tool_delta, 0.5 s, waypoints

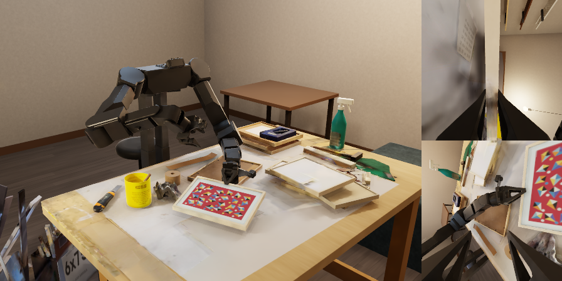R -43 558 1548, 61 68 40, -27 66 -70, 65. L 66 739 1499, -22 19 -96, -6 -98 -19, 19. Camera 806, 0 34 94, 100 0 0

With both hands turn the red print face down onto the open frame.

R507452428552507512501 L513588412478482505481
